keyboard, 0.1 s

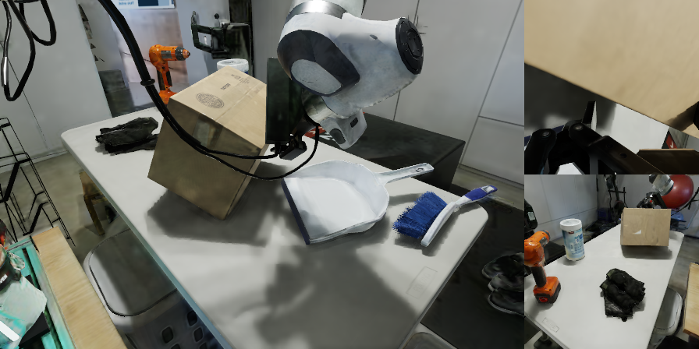R 17 274 608, -47 60 65, 4 -72 70, 89. Camera 438, -2 54 84, 100 3 0

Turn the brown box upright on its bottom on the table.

> d10 f4 s4 k1 e1 j1
